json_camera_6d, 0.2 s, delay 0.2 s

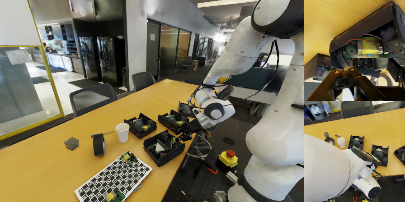R 154 220 759, -72 57 39, -17 41 -90, 49. Camera 603, 4 -91 -42
{"arm": {"position": [0.154, 0.220, 0.759], "rotation": [0.671, 0.714, 0.201, -0.166, 0.409, -0.897], "gripper": 0.049}}

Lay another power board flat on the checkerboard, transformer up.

{"arm": {"position": [0.150, 0.236, 0.771], "rotation": [0.674, 0.709, 0.207, -0.158, 0.412, -0.897], "gripper": 0.049}}
